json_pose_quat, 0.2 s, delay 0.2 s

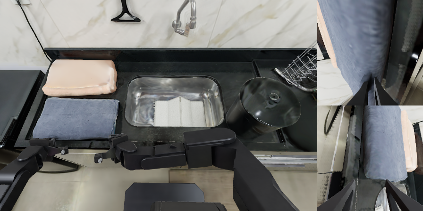R 317 248 246, 49 66 -57, 74 4 68, 50. L 328 521 228, 74 11 -67, -67 1 -74, 9. Camera 132 35 931, 47 2 -88, 2 -100 -1
{"right": {"position": [0.317, 0.248, 0.246], "rotation": [0.009, 0.516, 0.722, 0.461], "gripper": 0.050}, "left": {"position": [0.328, 0.521, 0.228], "rotation": [0.323, -0.656, 0.634, -0.251], "gripper": 0.009}}

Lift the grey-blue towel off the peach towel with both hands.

{"right": {"position": [0.311, 0.203, 0.278], "rotation": [0.006, 0.508, 0.722, 0.470]}, "left": {"position": [0.328, 0.549, 0.229], "rotation": [0.332, -0.670, 0.619, -0.240], "gripper": 0.036}}
